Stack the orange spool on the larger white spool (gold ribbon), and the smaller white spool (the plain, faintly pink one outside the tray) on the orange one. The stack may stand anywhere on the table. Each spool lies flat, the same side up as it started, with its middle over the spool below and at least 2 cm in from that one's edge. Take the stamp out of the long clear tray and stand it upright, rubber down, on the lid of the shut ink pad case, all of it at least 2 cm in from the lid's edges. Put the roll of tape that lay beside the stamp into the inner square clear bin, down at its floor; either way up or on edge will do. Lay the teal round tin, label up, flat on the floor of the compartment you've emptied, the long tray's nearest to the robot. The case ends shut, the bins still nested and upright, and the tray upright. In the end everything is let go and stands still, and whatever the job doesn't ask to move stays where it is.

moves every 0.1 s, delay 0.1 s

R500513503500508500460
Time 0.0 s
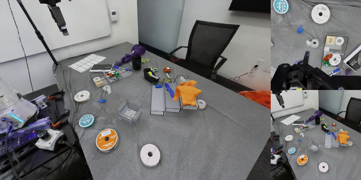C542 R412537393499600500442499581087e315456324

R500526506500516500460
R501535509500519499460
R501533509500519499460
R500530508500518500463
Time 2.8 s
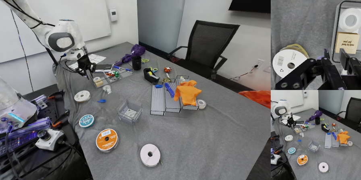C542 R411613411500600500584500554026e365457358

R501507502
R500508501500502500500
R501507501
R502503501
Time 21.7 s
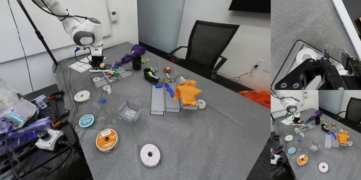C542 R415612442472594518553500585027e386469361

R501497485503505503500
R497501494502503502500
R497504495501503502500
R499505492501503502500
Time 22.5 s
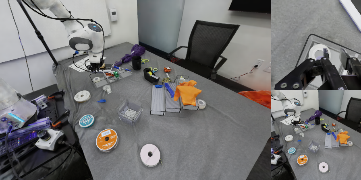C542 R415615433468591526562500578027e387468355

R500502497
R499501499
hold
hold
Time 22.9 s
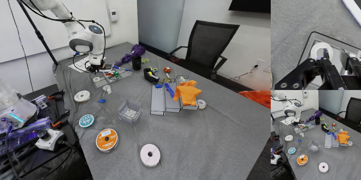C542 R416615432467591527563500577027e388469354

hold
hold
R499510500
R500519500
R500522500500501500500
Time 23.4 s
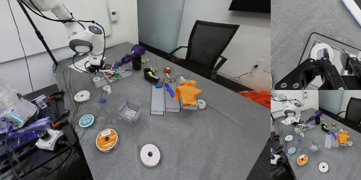C542 R415617432467590527563500577027e389470354

R502517500
R502511500
R501510500
R501510500
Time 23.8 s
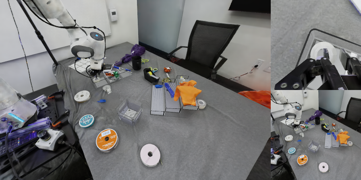C542 R415624432467590528564500577027e394474355

R501508500
R501508500
R501507500
R501506500500499500472
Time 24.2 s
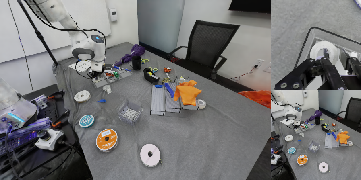C542 R415627432467590528564500577027e396476356

R501503500500499500472
R501501500500500500475
R500500500500500500480
R500500500500500500480
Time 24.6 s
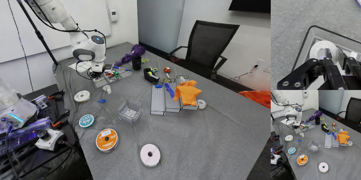C542 R415628432467590528564500577020e396476356

R500500500500500500480
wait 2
R500486500
R500473500
R499456499
R498450498
R505458490499498500490
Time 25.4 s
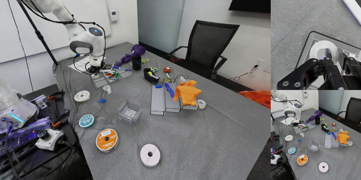C542 R416615432468591528564499577020e388469354

R511468482498495499490
R517483475498493498490
R519490473498492497490
R519495471498492497490
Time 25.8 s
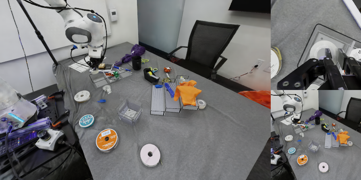C542 R421603424468592523558499582020e378462351

R520496471497492497490
R520496471497492497490
R520496472498492497490
R520497472498491497490
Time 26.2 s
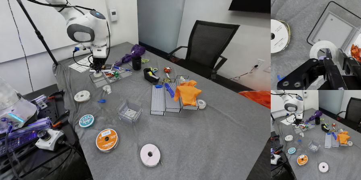C542 R429602412471594517548499588020e377461349

R521497471498491497490
R520496472498492497490
R520496471498492497490
R520496471498492497490
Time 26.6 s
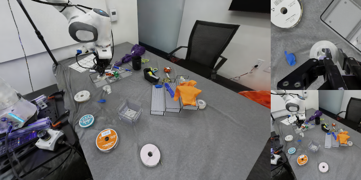C542 R438600400474596511536499593020e377460347

R520496472499492497490
R520497471499492497490
R520497471498492497490
R520496472498491496490
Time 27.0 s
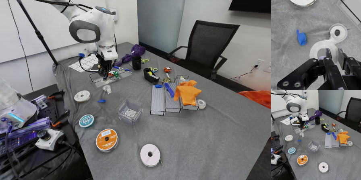C542 R447599388478597507525499597020e377460344

R521496472499491496490
R520497471499492497490
R521497471499492497490
R521497473500492496490
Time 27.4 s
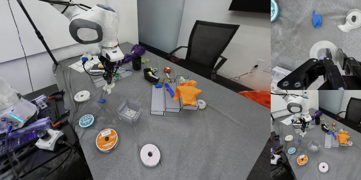C542 R455598376482598503512500599020e378460342

R521497472500492496490
R520497471500492496490
R521497472499492497490
R521498473500492497490
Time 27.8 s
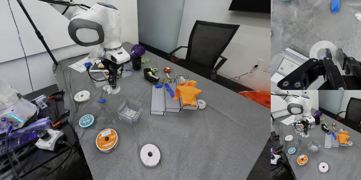C542 R464596364488599501500499600020e378461339

R521498473500492497490
R521497472500492496490
R521497473500492496490
R512499484500495498490
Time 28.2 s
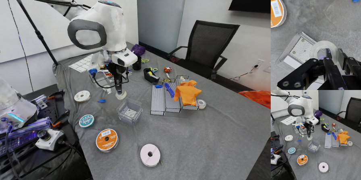C542 R473595353494600500488500599020e380462336

R510500486500496498490
R511498487500495498490
R513498482500496498490
R509500488500497499490
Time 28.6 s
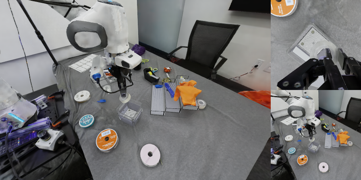C542 R478594346497600500481500598020e381463334

R506503493500497499490
R505504494
R506505492500498499490
R506505493
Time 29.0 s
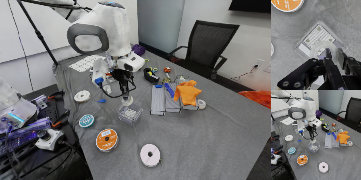C542 R480595343498600500478500598020e383464333

R505504495500498499490
R504504495
R504504494
R504503495500499500490
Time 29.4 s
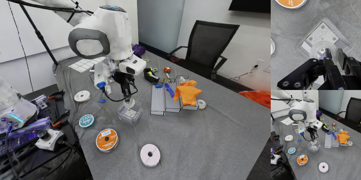C542 R482597341499600500476500597020e384465332

R503501497
hold
hold
hold
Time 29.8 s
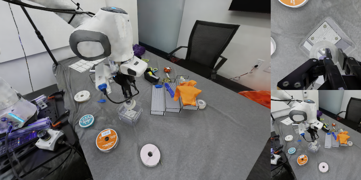C542 R482597340499600500475499597020e385466331

R501512500500499500490
R502525499500498500490
R502531499
R502526499
R501518500
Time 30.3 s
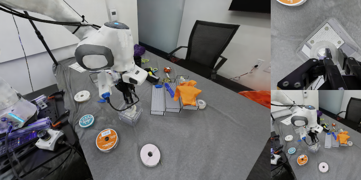C542 R483607340499600501473499596020e390469330

R501517500
R501516499
R502512499
R501508500
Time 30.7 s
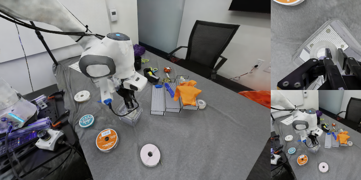C542 R483614340499600501473499596019e394473329

R501507500
R501508499
R501508499
R501508500
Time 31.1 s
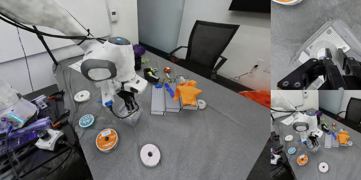C542 R483617340499600501473499596019e395474329

R501505500
R501502500500500500514
R501501499500500500508
R500501499500500500508
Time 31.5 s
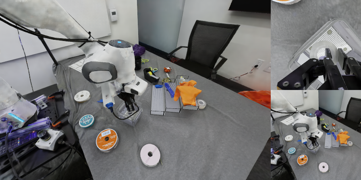C542 R483619340499600501473499596023e396475329

hold
hold
hold
R500487500
R500474500
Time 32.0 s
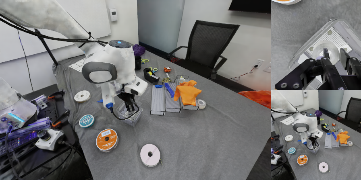C542 R483618339499600501473499596027e395474329

R498457500
R496452500
R490461490499501504500
R484472482498502507500
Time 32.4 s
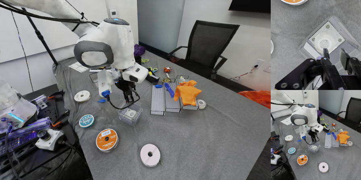C542 R483602338499600500474500596027e388468331

R482489475498503510526
R481498473498503512526
R481506473497503514523
R483509473497503514513
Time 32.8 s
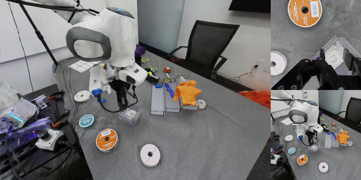C542 R474597328483599497478499598045e386466330

R483511474497504513500
R483512474497504513500
R483513474497503513500
R484513475497503514500
